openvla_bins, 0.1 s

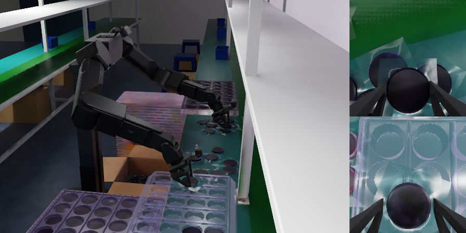R 55 243 1519, 49 83 25, -11 35 -93, 73. L 277 43 2129, 46 88 13, -36 32 -88, 60. Camera 799, 0 -94 -34

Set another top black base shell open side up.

126 116 126 128 128 130 188 127 118 123 124 130 130 124
